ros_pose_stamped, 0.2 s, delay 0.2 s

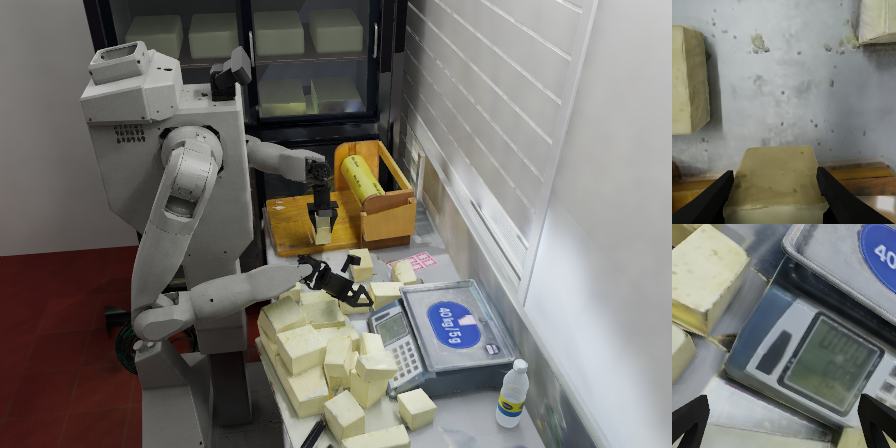R 437 -237 134, 76 3 -64, 34 -87 36, 89. L 371 113 148, 0 -26 -97, -100 2 0, 49. Camera 167 -1532 1306, 12 82 -56, 99 -15 0
right_pose: {position: {x: 0.4374, y: -0.2373, z: 0.1340}, orientation: {x: 0.875, y: 0.239, z: 0.411, w: 0.096}}
right_gripper: {position: 0.0892}
left_pose: {position: {x: 0.3707, y: 0.1128, z: 0.1484}, orientation: {x: 0.693, y: -0.709, z: 0.093, w: 0.093}}
left_gripper: {position: 0.0491}

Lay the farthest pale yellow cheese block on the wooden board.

right_pose: {position: {x: 0.4361, y: -0.2371, z: 0.1318}, orientation: {x: 0.875, y: 0.239, z: 0.411, w: 0.096}}
left_pose: {position: {x: 0.3392, y: 0.1765, z: 0.1390}, orientation: {x: 0.691, y: -0.712, z: 0.086, w: 0.095}}
left_gripper: {position: 0.0079}
